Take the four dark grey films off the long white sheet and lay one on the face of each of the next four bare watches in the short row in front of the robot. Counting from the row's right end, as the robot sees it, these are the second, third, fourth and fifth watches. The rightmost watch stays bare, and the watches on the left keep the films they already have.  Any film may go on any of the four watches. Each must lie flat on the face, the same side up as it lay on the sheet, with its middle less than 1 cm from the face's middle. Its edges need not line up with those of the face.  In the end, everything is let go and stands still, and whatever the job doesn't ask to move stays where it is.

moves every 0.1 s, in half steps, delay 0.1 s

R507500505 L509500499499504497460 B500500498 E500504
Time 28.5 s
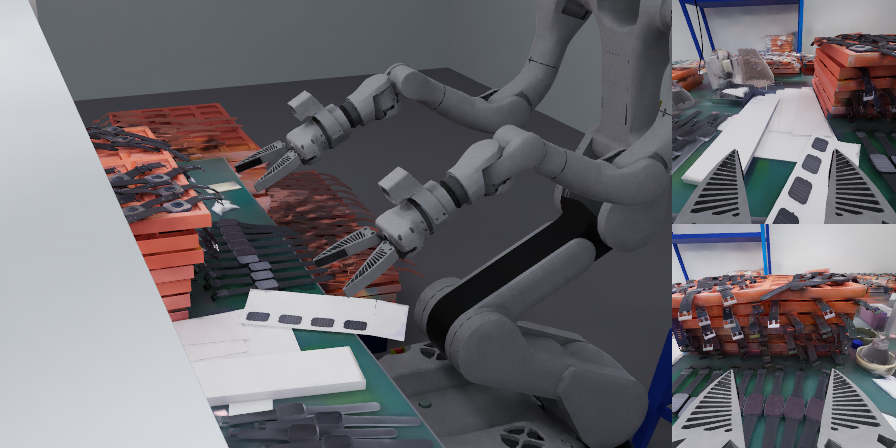C522 R454670725416543466461499592119e601652775 L498678618420548465461502592119e645653668 E500533

R513500510 L518502498496510494460
R525504518501500496500 L531506497493518491460
R532506523 L540510496490522487471
R539506528502500494500 L553512490488526482480
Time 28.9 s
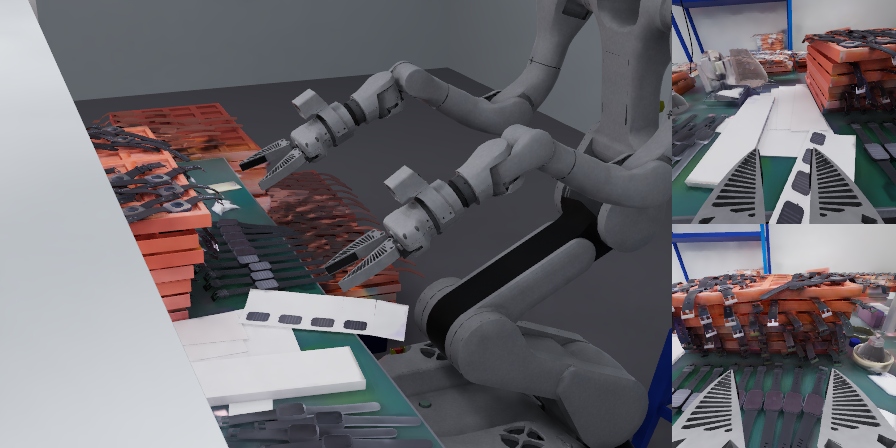C522 R457669727417544466462498592119e603653776 L501678618419550470469507595058e649652662 E500533

R544508530502500494500 L557512490486530482500
R544506530502502494500 L562510483484530481500
R546508531 L563512486486530482500
R545508533502500494500 L562512483486530482500
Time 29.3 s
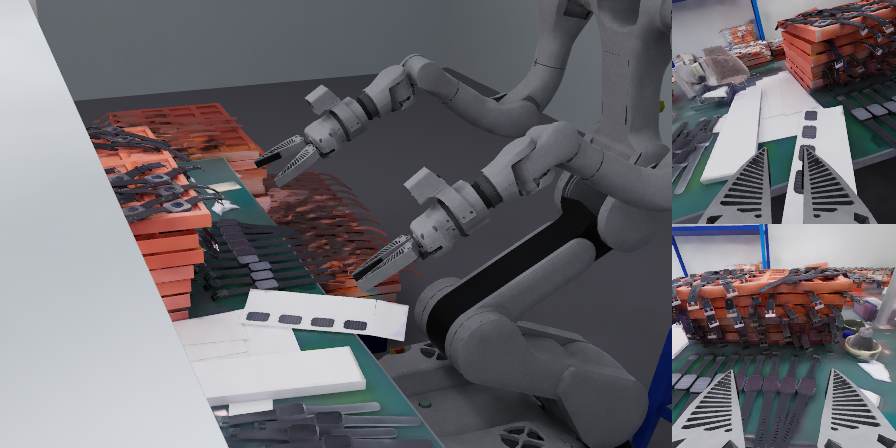C522 R465669733418547467462498592119e608655779 L512680617420558482491518598045e659645647 E500533

R546510531502500494500 L561510487484532481500
R546506531502500494500 L558506488484532481500
R546508531 L559506486484530481500
R546506531502502494500 L560508484485530483500
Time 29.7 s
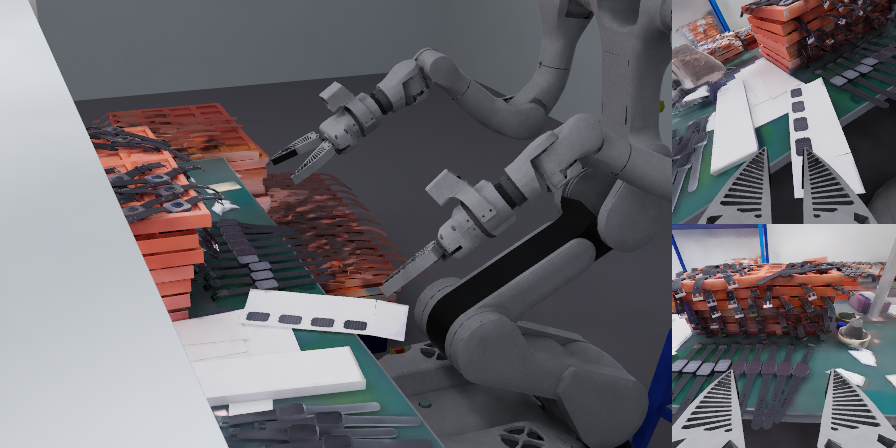C522 R473670739419549468462498593119e613658782 L524681616426567494516527595045e668633634 E500533

R546508531502502494500 L559510486486532482500
R545506533502502494500 L561512487486532482500
R546508531502500494500 L558504484485532483500
R547506529502500494500 L559506486486530482500
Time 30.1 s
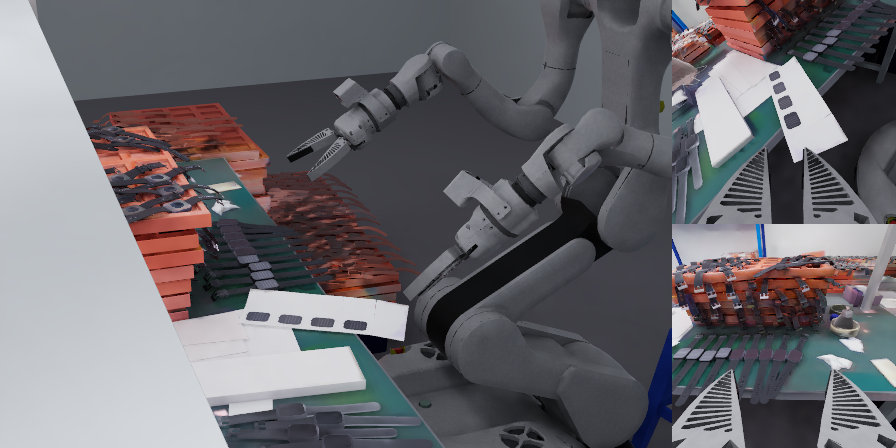C522 R482671745421553470463498593119e617659785 L535683614434575503540533586045e674620626 E500533

R546506531 L560510489486530482500
R546506531502500494500 L555502485485532483500
R546508531502500494500 L556504483485532483500
R546508535505502491500e479500614 L556502483485530483500
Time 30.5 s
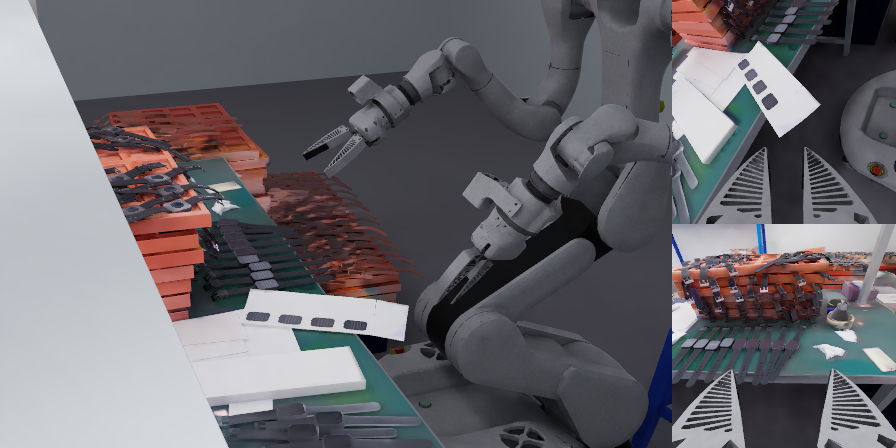C522 R490671750422554469463499593119e622661790 L547685613445583509562533571045e677609622 E500533

R546506537505502491500e471496620 L555502485485530483500
R550504549508502490500e481492611 L555502485485532483500e500446489
R558504556507502492500e497492597 L555500485485532483500e497448490
R558502555507502494500e512492580 L555494480485530483500
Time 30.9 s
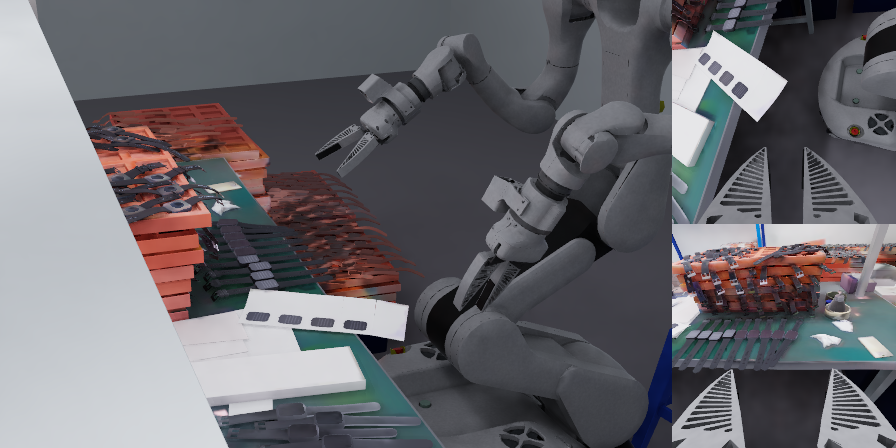C522 R498672754424557470463500593119e622661804 L559687611459590512580530552045e677601620 E500533

R551506545507502494500 L554496482485530483500
R545506534504500495500 L553500486485532483500
R543506532504500495500 L553500486485532483500
R545508532504500495500 L553500486487532484500
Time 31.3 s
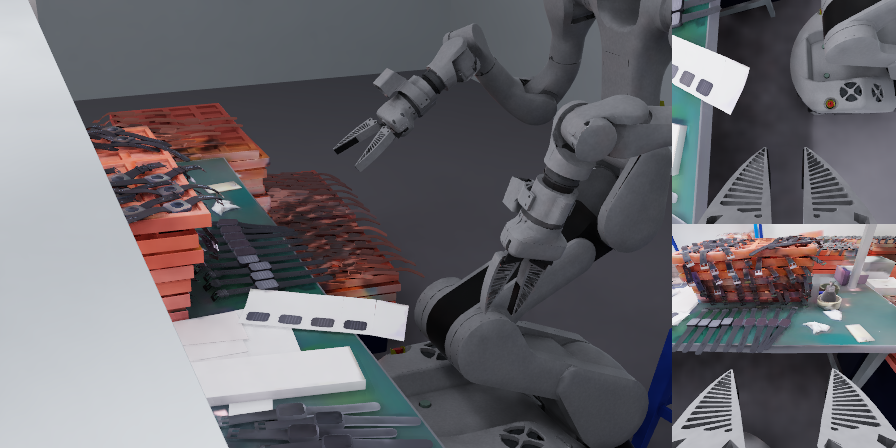C522 R508672762426561472464499593119e625660815 L570688609473596510593523530045e676594619 E500533

R545506532504500495500e530490544 L553500486487532484500e493452495
R544506530 L546490481486528486500
R536504529503502497500 L532482483487524491500
R531506519 L520478486490520494500
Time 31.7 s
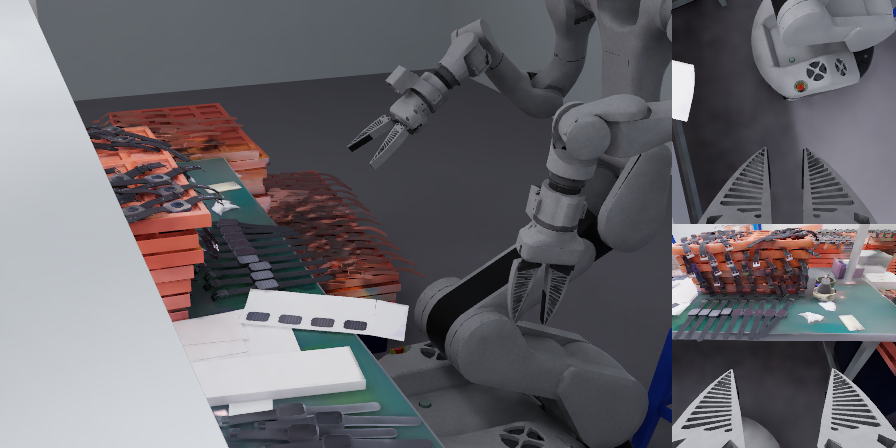C522 R516672768427564473464498593119e630658822 L583691607487599506599512508045e674587618 E500533

R525504514e516480553 L516484487491516496500
R521504512501500496500e513474567 L509482487493514497500
R517504517 L518496492493512495500
R511502515 L502482488494510500500
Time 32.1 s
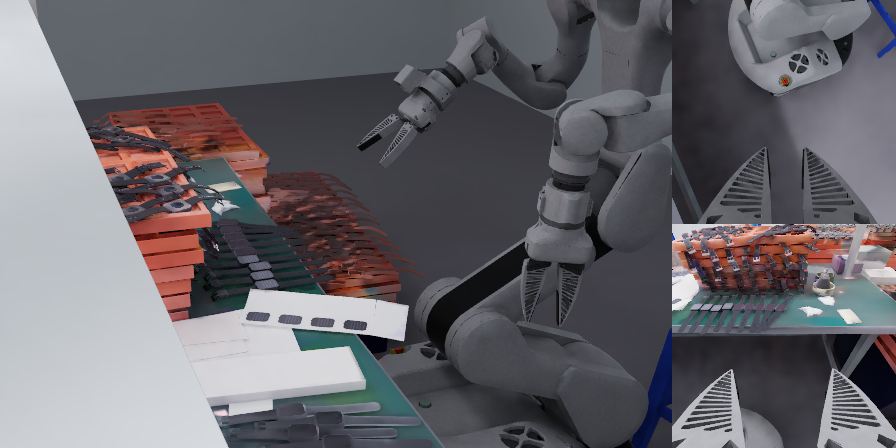C522 R520672770429565474464498593119e633655830 L588691606493600502600507497045e673583618 E500533

R512502509e509476544 L508492495496508499500
R511500504e507470554 L508494495497508497500
R512502509 L512498496495508496500
R514502508503500499500 L499484491494508500500
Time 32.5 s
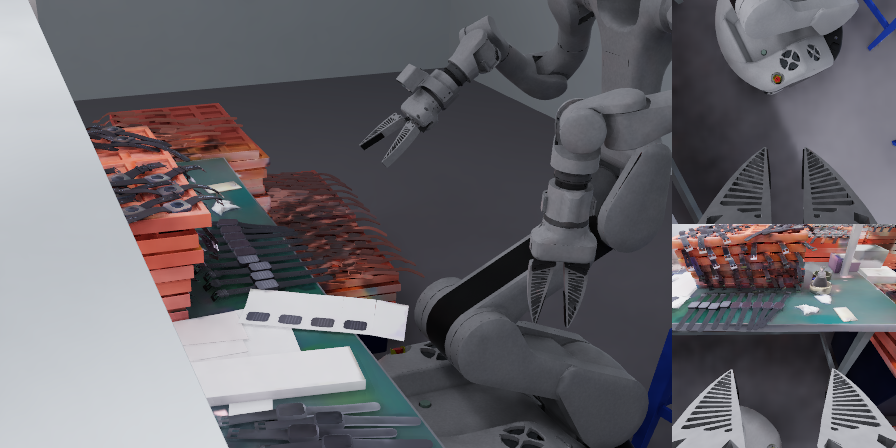C522 R522673772429565475465498593119e634652837 L591691605496600500599504491045e673580617 E500533

R511502504e499472540 L504492495498506499500
R506500502e498474540 L498490495
R504504501 L499496497
R503502499
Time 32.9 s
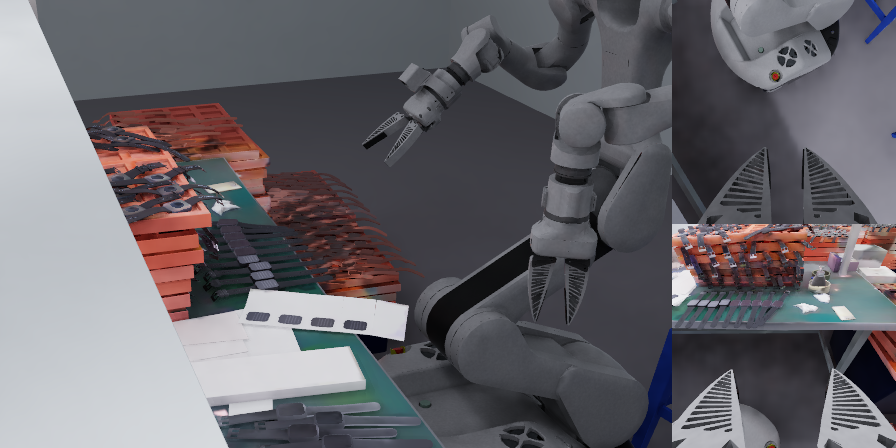C522 R523673773429566475465497594119e635648842 L591690604496600499599504488045e673579617 E500533

hold
B504497500
B508495500
B512492500
B516490500
B518488500
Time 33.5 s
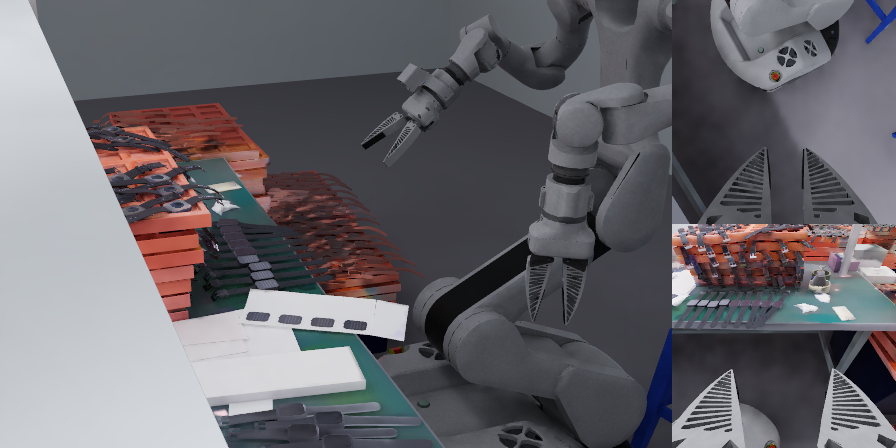C522 R522673773429566475465497593119e634648842 L589690605496600499599504487045e672579618 E500533

B519488500
B519488500
B519488500
B518488500
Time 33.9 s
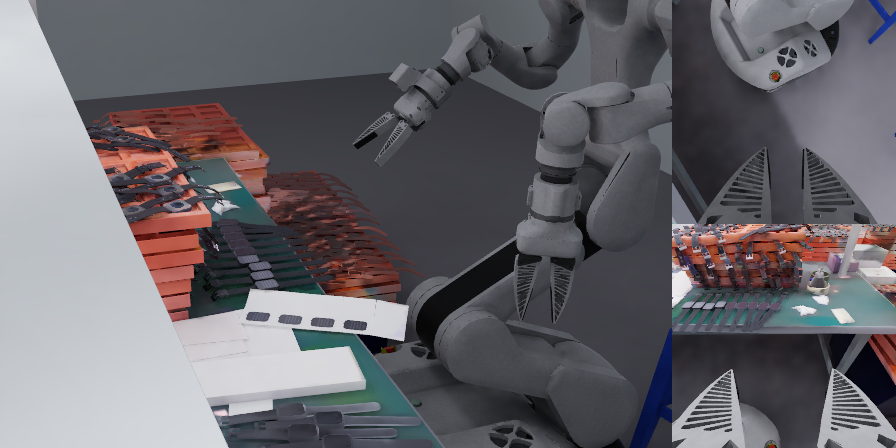C522 R517673774429566475465497593119e629648843 L585690606496600499599504487045e667579618 E500533

B518488500
B518487500
B519487500
B519487500
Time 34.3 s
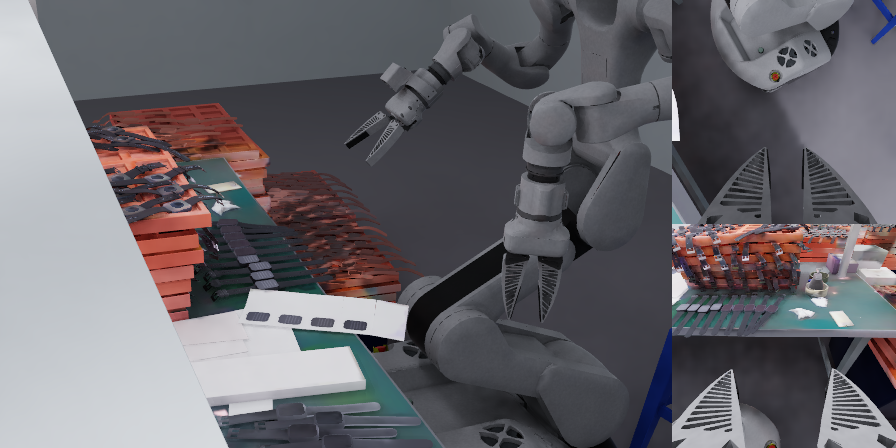C522 R512673775429566475465497593119e624648844 L580690607496600499599504487045e662579619 E500533

B519488500
B519488500
B519488500
B518488500
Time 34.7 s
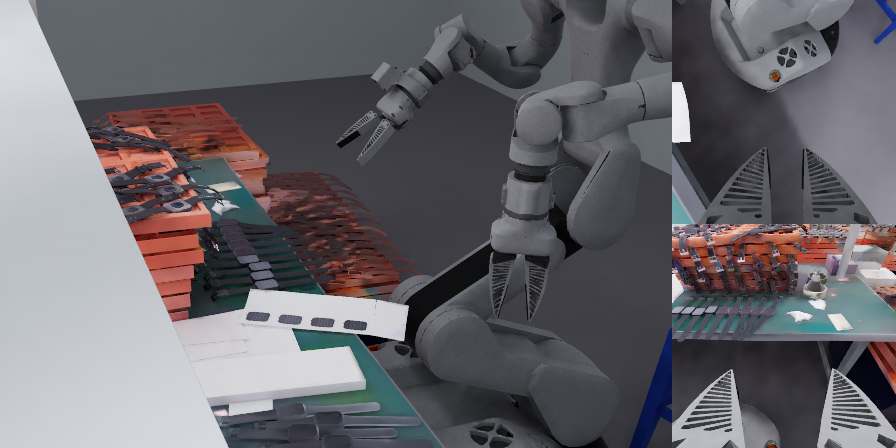C522 R507673776429566475465497593119e619648845 L575690608496600499599504487045e657579620 E500533

B518488500
B518488500
B519488500
B519488500
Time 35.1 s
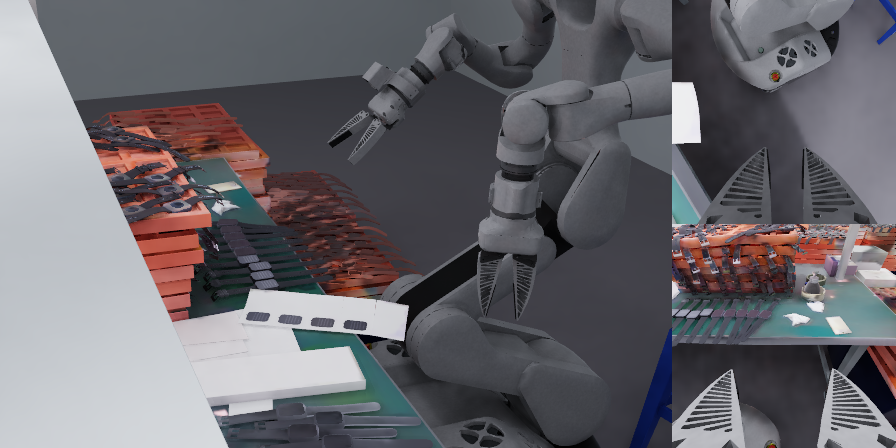C522 R502673777429566475465497593119e614648846 L570690608496600499599504487045e652579621 E500533

B519487500
B519487500
B519487500
B519488500
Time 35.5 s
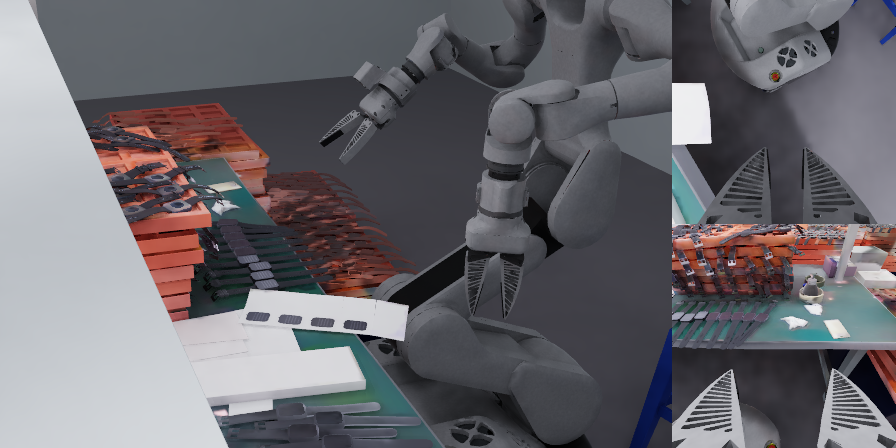C522 R497673778429566475465497593119e609648847 L565690609496600499599504487045e647579622 E500533

B519488500
B518488500
B518488500
B518488500
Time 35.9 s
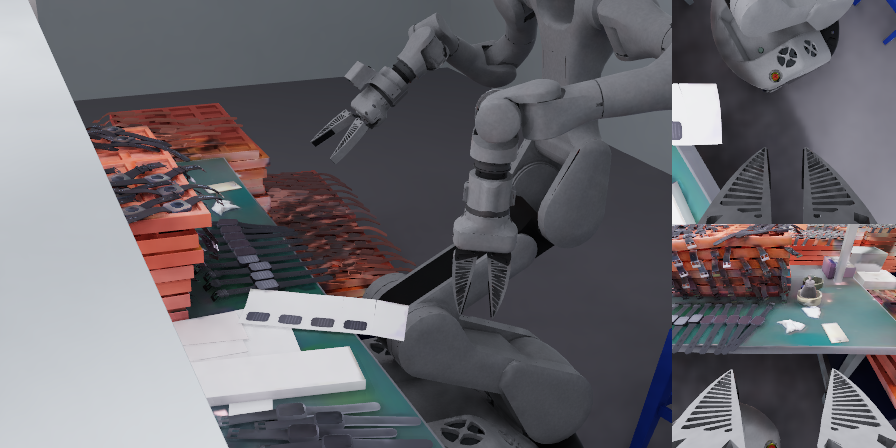C522 R492673779429566475465497593119e604648848 L560690610496600499599504487045e642579623 E500533

B519488500
B519488500
B519488500
B519487500
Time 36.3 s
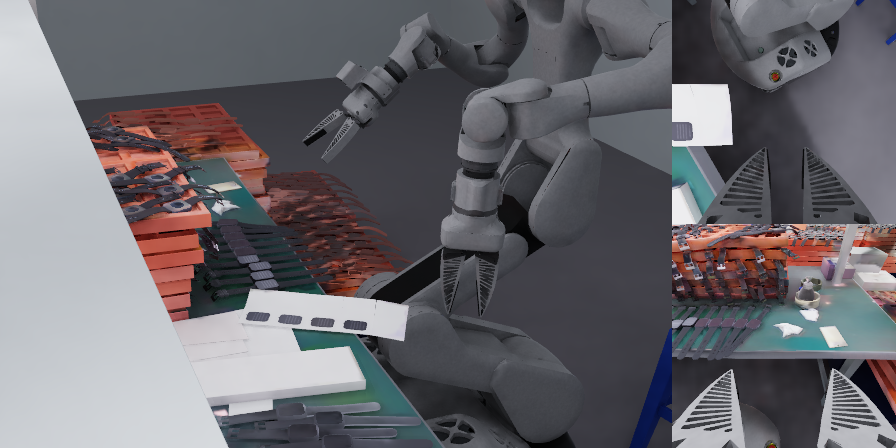C522 R487673780429566475465497593119e599648849 L555690611496600499599504487045e637579624 E500533

B519487500
B518487500
B518488500
B518488500
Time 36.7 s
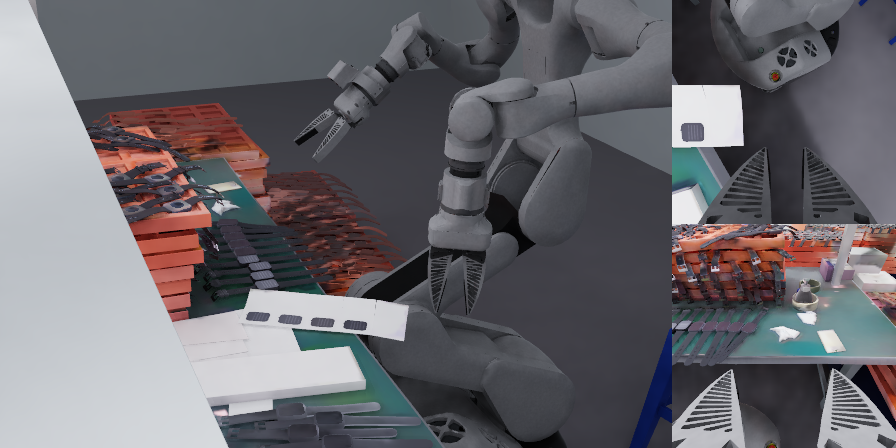C522 R482673781429566475465497593119e594648850 L550690612496600499599504487045e632579625 E500533

B519488500
B519488500
B519488500
B519488500
